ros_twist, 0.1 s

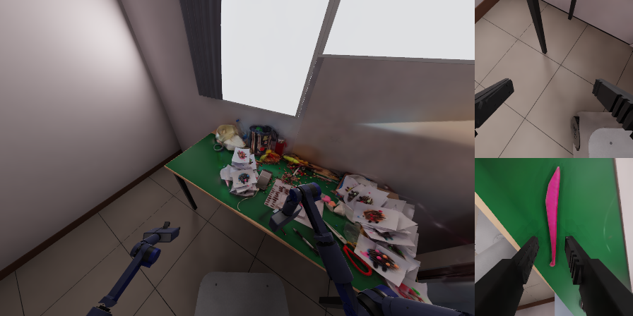R 435 -197 26, -1 -1 -100, 52 -85 0, 27. L 463 437 -138, 56 1 -83, 1 -100 0, 82. Base. Camera 176 0 746, 72 3 -69, 2 -100 -2

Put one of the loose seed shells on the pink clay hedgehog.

right_twist: {linear: {x: 0.139, y: -0.002, z: 0.164}, angular: {x: 0.01, y: -0.11, z: -0.70}}
right_gripper: {position: 0.028}
left_twist: {linear: {x: 0.000, y: 0.000, z: 0.000}, angular: {x: 0.00, y: 0.00, z: 0.00}}
left_gripper: {position: 0.082}
cmd_vel: {linear: {x: 0.000, y: 0.000}, angular: {z: 0.00}}
